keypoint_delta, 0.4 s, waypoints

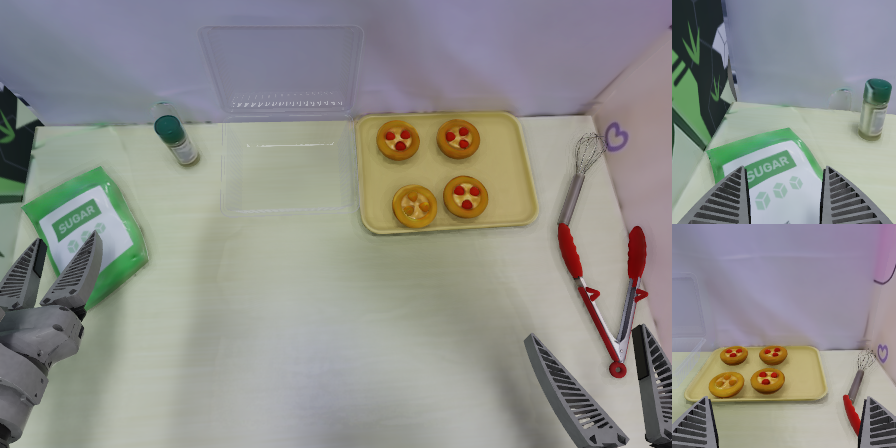R 308 454 15, -8 36 93, 100 2 8, 119. L -326 543 136, -12 51 85, 99 -3 15, 62. Camera 625, 6 95 30, 100 -6 0

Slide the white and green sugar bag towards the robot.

R500500500504500500496500500 L487508519493505497502500499
